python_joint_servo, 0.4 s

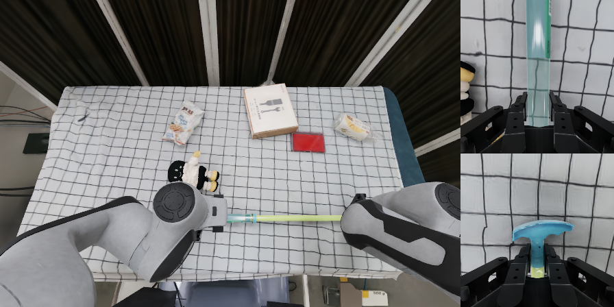R joints -11 10 -8 -154 4 163 17, 383 -394 32, -1 0 -100, -100 -8 1, 15. L joints -11 5 -14 -160 2 164 14, 339 88 39, -1 -1 -100, -100 -9 1, 25. Camera 298 -3 724, 36 2 -93, 9 -100 1
right.servo_j([-0.190, 0.175, -0.147, -2.681, 0.065, 2.840, 0.299])
right.gripper.move(0.015)
left.servo_j([-0.187, 0.088, -0.241, -2.791, 0.032, 2.868, 0.239])
left.gripper.move(0.025)

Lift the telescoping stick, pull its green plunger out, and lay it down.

right.servo_j([-0.195, 0.197, -0.130, -2.683, 0.086, 2.878, 0.283])
right.gripper.move(0.000)
left.servo_j([-0.204, 0.137, -0.204, -2.791, 0.114, 2.923, 0.174])
left.gripper.move(0.000)
